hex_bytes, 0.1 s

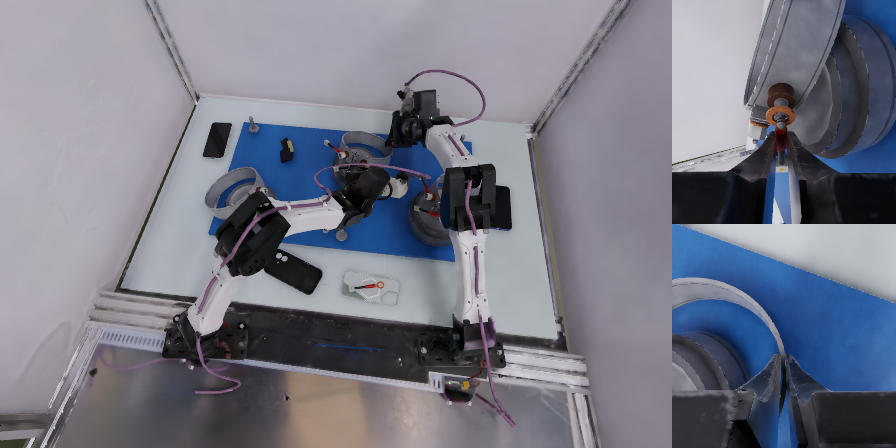R 153 877 747, -42 69 59, 91 33 26, 5. L 45 831 613, 16 39 90, 16 89 -42, 8. Camera 937, -1 88 47, 100 1 0

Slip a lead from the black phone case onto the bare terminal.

800800800800800800FFF7FB7AB7FA8687E97C7FFF
